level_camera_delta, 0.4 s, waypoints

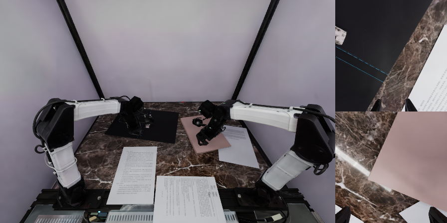R 205 561 417, -11 99 12, 77 1 63, 91. L -183 584 489, 14 98 14, 35 8 -93, 26. Camera 675, 0 65 76, 100 1 0

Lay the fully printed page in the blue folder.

R548488476499512499494 L492490474493520501507
